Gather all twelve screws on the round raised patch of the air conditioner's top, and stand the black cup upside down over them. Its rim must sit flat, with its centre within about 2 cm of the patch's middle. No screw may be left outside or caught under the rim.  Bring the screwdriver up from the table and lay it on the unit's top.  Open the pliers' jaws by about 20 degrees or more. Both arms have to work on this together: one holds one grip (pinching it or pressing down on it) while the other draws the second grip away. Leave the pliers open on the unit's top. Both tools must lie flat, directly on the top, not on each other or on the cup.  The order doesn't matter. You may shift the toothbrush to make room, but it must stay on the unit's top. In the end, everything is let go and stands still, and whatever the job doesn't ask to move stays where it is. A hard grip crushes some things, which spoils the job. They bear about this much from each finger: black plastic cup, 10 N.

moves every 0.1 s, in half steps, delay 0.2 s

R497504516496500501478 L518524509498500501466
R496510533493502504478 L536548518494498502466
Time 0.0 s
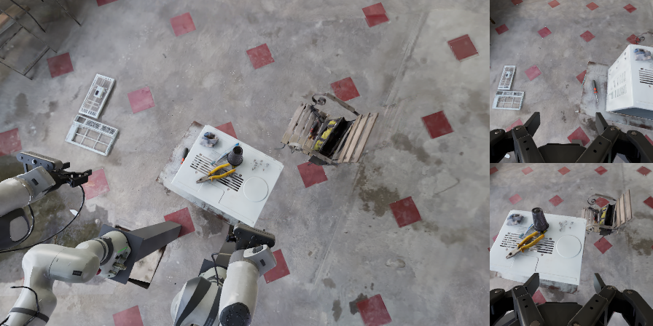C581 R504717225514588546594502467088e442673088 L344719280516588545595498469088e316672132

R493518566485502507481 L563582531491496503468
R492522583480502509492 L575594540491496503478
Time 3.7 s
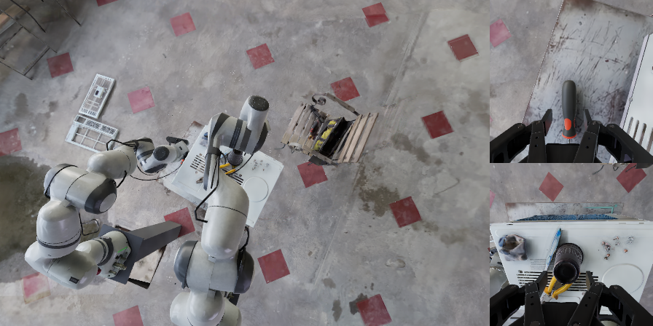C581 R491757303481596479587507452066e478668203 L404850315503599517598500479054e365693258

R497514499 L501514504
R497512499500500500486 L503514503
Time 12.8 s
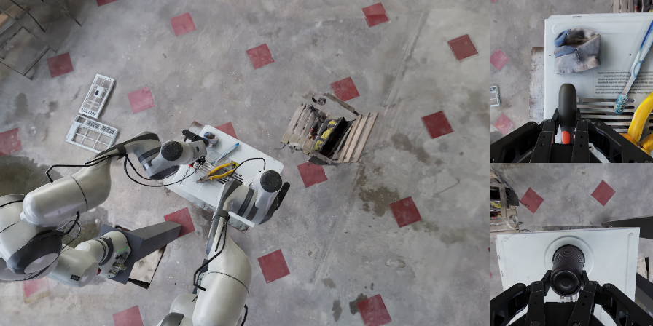C581 R513765261494600498449495414052e472646163 L439778300503599513588504453028e355657227

hold
R500500500500500500514 L500498500500500500518
R500500500500500500514 L500498500500500500519
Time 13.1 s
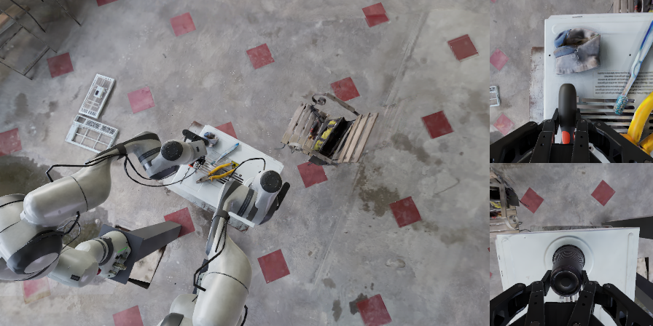C581 R513765261494600498449495414052e471646163 L439778300503599513588504453028e355657228

R500500500500500500511 L499498498500500500518
R500498500 L499498498500500500512
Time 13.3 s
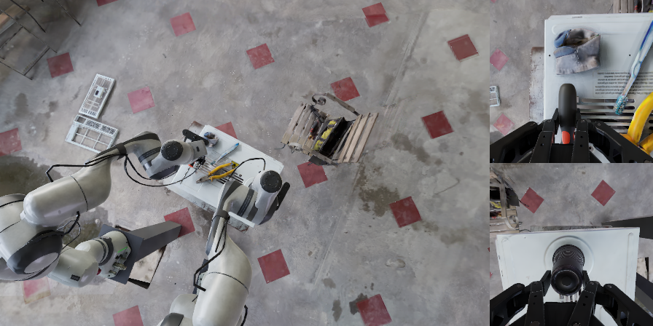C581 R513765261494600498449495414064e471646163 L439778300503599513588504453034e355657228

R503472501 L499480496
R503448501 L499464496
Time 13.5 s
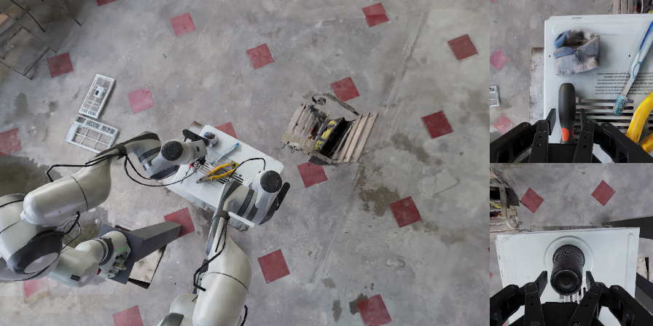C581 R513765261494600498449495414066e471646163 L440778300503599513588504453046e355656227

R482444515498482501462 L502444493500502500500
R460462526497466503462 L506438492499504498500
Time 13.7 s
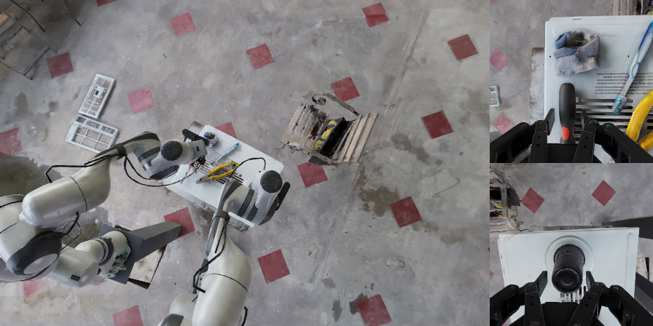C581 R513760261494600499450496414066e471646161 L439774300503599514589504454046e354655226

R439496544497454503465 L521458482506514487482
R436510547497448505475 L535478473512524479482
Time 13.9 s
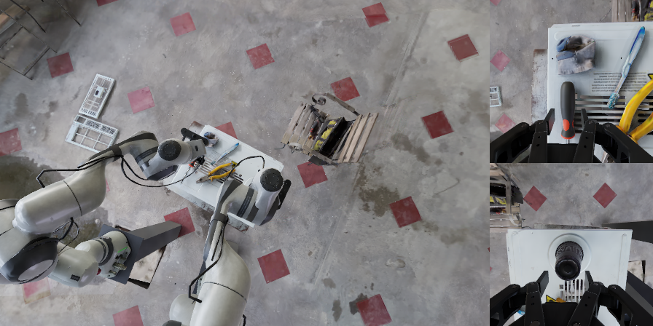C581 R510756262494600498458495410057e471645160 L440770299503599514588504453046e353654223

R434516548497446505486 L544504462516528471484
R433514546497446505500 L545508464516530471494
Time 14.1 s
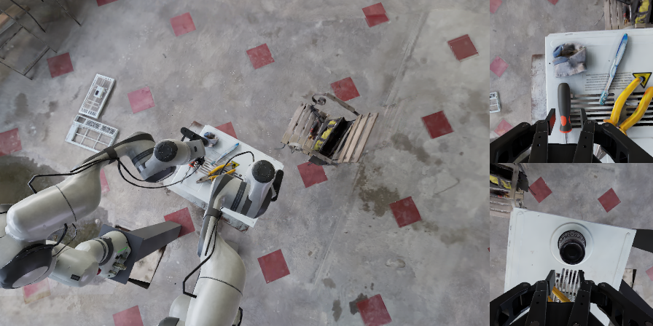C581 R504756267494600496475494403036e470646163 L443765298509598517585501447039e352652220

R435518545499446504500 L547512465516530471500
R434526543499446504500 L549518458516528471500
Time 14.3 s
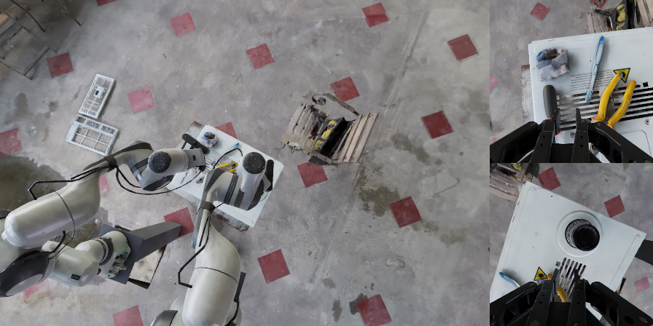C581 R495758272494600493501493400027e469647168 L449765293524595522577495436028e351651217

R447548537499452503500 L544520462513524475500
R456562532497458503500 L536520469512522479500
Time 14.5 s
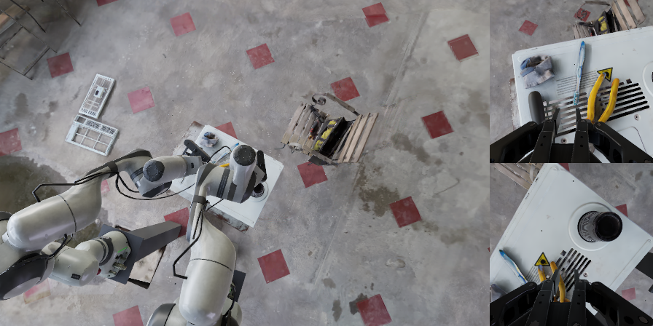C581 R490759275494599492517493402027e468648171 L453766290533592523571492430028e351650216

R472558522499470503500 L526512483508516487500
R480542517501480502500 L521508487505510490500
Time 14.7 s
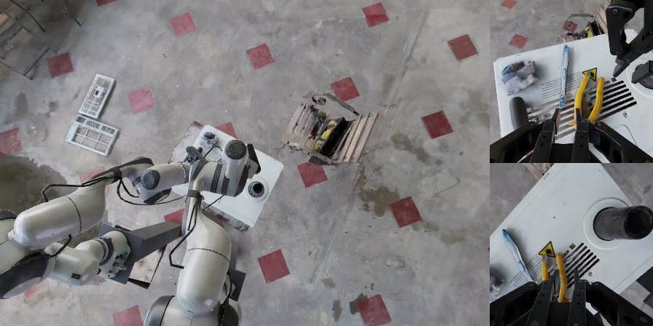C581 R483766279495599490538492408027e468650178 L459769285545586524562490422028e351651218

R492516507501490502500 L508504493503506495500
R496506501
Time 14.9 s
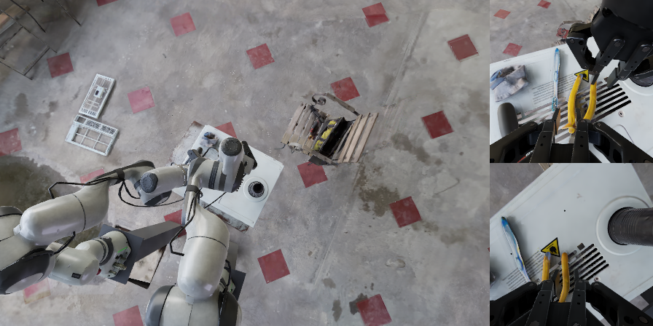C581 R481770281495599489543493410027e468651181 L460770284548584524559489420028e352652219

hold
hold
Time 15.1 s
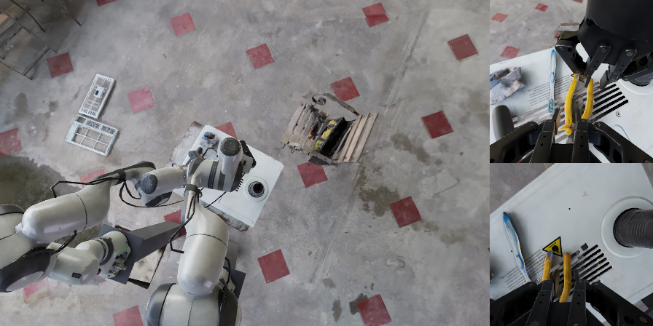C581 R481772281495599489546493411027e467652182 L461770283550584524558489419028e352652220

hold
hold
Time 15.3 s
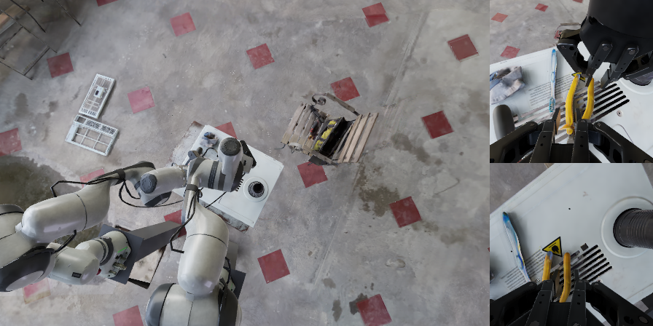C581 R481772281495599489546493411027e468652182 L461770283550583524558489419028e352652220

hold
hold
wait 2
